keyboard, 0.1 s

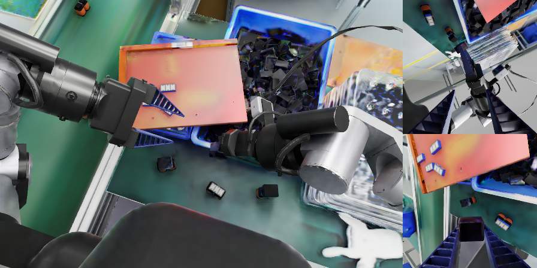R 44 611 164, -53 80 27, 81 57 -11, 41. L -53 486 177, 81 58 -10, 38 -40 83, 53. Camera 835, 0 95 32, 100 0 0

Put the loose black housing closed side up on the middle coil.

R> x12 L> d2 f3 i4 e3
